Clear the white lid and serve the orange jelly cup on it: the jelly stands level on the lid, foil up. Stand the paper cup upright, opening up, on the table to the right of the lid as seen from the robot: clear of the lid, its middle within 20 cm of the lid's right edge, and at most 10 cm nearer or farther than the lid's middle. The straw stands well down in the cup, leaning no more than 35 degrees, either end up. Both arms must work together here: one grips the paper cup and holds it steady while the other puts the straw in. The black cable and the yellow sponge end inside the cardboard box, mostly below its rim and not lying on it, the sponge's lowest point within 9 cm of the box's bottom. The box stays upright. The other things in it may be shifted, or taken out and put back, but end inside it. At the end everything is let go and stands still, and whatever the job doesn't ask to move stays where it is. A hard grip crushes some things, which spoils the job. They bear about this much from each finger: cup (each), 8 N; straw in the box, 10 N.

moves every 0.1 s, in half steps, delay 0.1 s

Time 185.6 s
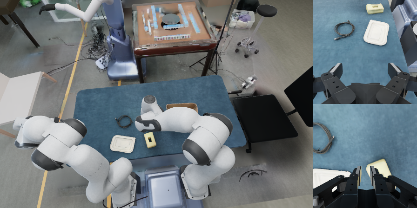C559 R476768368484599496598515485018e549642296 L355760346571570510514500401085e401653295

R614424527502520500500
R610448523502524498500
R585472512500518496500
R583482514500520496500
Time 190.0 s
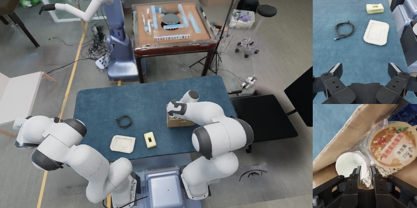C559 R533778391478597509576523439018e559642299 L355760346571570510514500401085e401653295

hold
R496502498496500500500
R494506497494500499500
R492510499
R492516499
R490520499
R490522499
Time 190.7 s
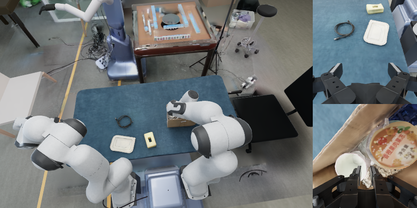C559 R533780391479597508576522439018e558642301 L355760346571570510514500401085e401653295

R492524499
R494522501
R496516504
R495516505
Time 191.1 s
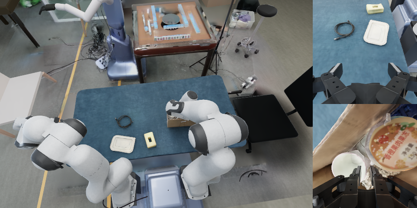C559 R532783390478597506576521438018e556643303 L355760346571570510514500401085e401653295

R493514505
R494510503
R494510503
R494510503
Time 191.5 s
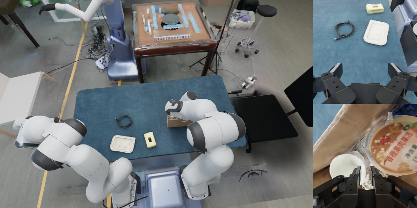C559 R531785391478597506576521438018e554643305 L355760346571570510514500401085e401653295

R496510502
R496510502
R498508502
R498504502
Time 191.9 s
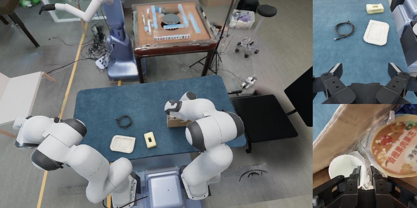C559 R531786391478597506576521438018e554644306 L355760346571570510514500401085e401653295

hold
hold
R496500502
hold
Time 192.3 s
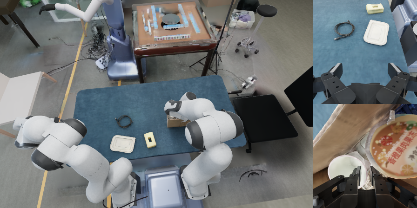C559 R531786391479597507576521438018e553644307 L355760346571570510514500401085e401653295

hold
hold
hold
hold
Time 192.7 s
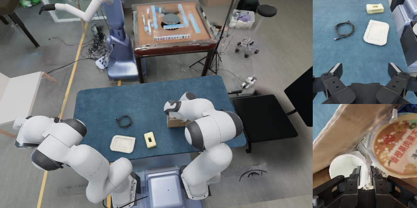C559 R530786391479597507576521439018e553644307 L355760346571570510514500401085e401653295

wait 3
R504500500500500500494
R504500500500500500494
R502500498500500500495
R502500498
hold
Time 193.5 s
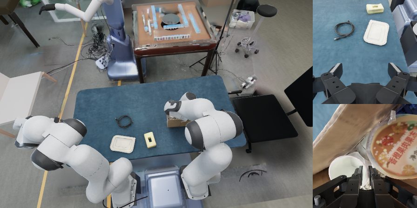C559 R531786391479597507576521439012e553644307 L355760346571570510514500401085e401653295

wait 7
R500500498500500500494
R500500498500500500494
R500500498500500500494
hold
hold
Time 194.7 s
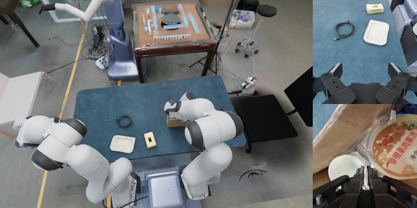C559 R531786391479597507576521439006e553644307 L355760346571570510514500401085e401653295

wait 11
R500498498502500502504
R502498498505500507500
R502498498504498504500
R500494500
R498492502
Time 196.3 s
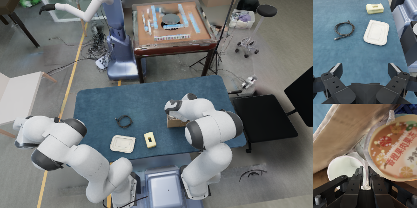C559 R532787390477597508576523439010e553644307 L355760346571570510514500401085e401653295

R496492502
R496492502
R496492502
R496492502502500502495
R496492502502500502495
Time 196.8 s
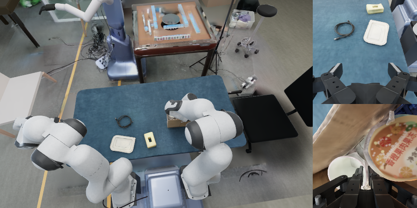C559 R531787390477597508576523439010e553644307 L355760346571570510514500401085e401653295

R498494502
hold
hold
hold
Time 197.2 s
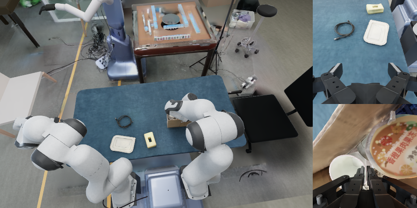C559 R531786390476597509576524439005e554644306 L355760346571570510514500401085e401653295

hold
hold
hold
hold
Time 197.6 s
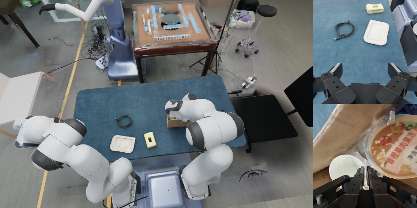C559 R531786390476597509576525439005e554644306 L355760346571570510514500401085e401653295

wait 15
R500502502500500500514
R500502502500500500505
hold
R500502502500500500492
